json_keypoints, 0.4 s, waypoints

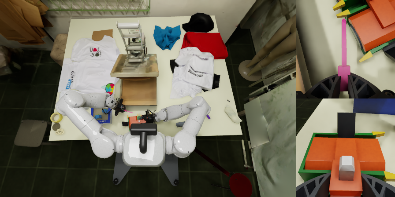R 199 56 47, -12 82 -56, 99 16 1, 32. L 291 199 90, -5 -37 -93, -96 29 -6, 14. Camera -15 -31 1343, 32 2 -95, 2 -100 -1
{"right": {"points": [214.0, -42.0, 114.3, 173.4, 52.0, 46.5, 225.0, 60.2, 47.2]}, "left": {"points": [297.1, 243.1, 201.1, 274.9, 204.0, 88.6, 307.0, 194.5, 90.6]}}

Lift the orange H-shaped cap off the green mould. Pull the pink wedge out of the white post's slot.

{"right": {"points": [214.2, -42.1, 114.3, 189.6, 54.5, 46.8, 209.3, 57.7, 47.0]}, "left": {"points": [275.8, 302.5, 153.2, 269.0, 265.0, 39.0, 288.9, 266.8, 38.9]}}
